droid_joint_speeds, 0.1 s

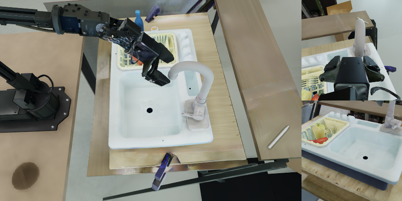R joints -2 -8 17 -16 34 20, 379 -40 185, 72 -17 -68, -23 -97 0, 55. Camera 347 -316 563, -1 47 -88, 100 -5 -3

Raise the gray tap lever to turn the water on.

[-0.31, -0.01, 0.44, 0.67, -0.58, -0.96, 0.00]
